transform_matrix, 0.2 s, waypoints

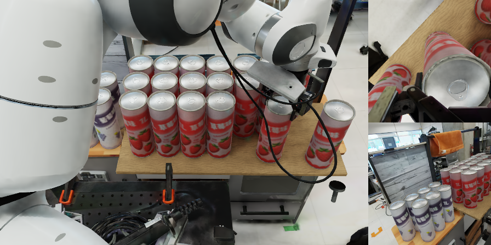R 499 -414 251, -1 2 -100, 68 73 1, 79. Camera -131 -209 908, 66 6 -75, 5 -100 -4
matrix: -0.729 0.684 -0.012 0.499 0.684 0.729 0.019 -0.414 0.022 0.006 -1.000 0.251; gripper: 0.079

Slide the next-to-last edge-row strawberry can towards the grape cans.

matrix: -0.715 0.699 -0.009 0.506 0.699 0.715 0.004 -0.377 0.009 -0.003 -1.000 0.253; gripper: 0.071
